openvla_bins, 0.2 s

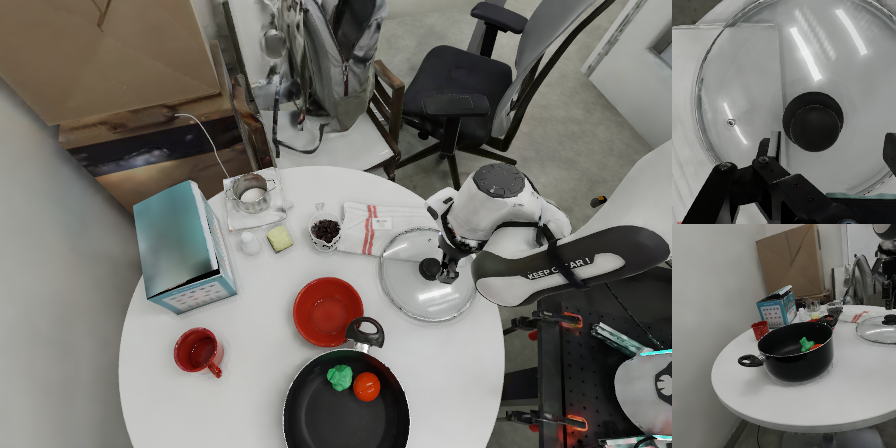R 244 89 840, 1 45 89, -18 88 -44, 75. Camera 888, 0 -46 -89

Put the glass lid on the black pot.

129 127 128 128 129 128 218
